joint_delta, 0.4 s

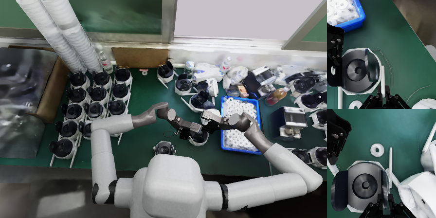R joints 111 77 -127 -114 47 34 41, 368 -236 106, 15 41 -90, 94 -35 0, 11. L joints -72 19 86 -94 -32 34 -56, 300 -130 114, -28 -56 -78, -90 44 1, 5. Camera 30 34 1145, 40 0 -92, 4 -100 2

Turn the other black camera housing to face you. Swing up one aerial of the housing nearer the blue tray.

R500500500500500500500489 L525450467504498528521495
